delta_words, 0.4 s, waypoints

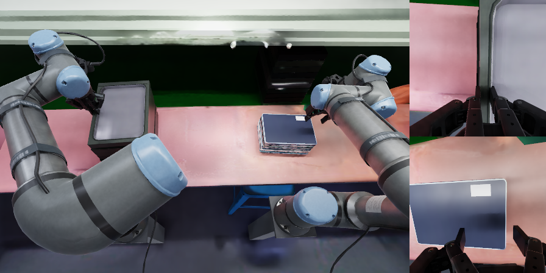R 478 767 508, -17 98 0, 98 17 -3, 71. L -412 689 490, 0 100 0, 100 1 10, 16. Camera 943, 1 87 48, 100 -2 0

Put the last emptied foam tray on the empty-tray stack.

R tipaway 0 close 1 L left 3 down 13 cw 1 close 15
